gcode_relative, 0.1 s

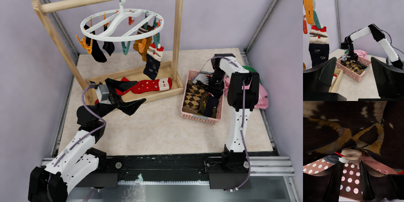R 386 -318 25, -18 9 -98, 95 -23 -20, 37. L 217 96 354, 38 -84 39, -92 -40 2, 84. Camera -158 16 955, 48 4 -88, 0 -100 -4

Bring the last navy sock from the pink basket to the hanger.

T1 G91 G1 X1.3 Y-0.3 Z1.7 A-0.1 B-0.1 C0.2 S16.8
T2 G91 G1 X0.0 Y0.0 Z0.0 A0.0 B0.0 C0.0 S84.1
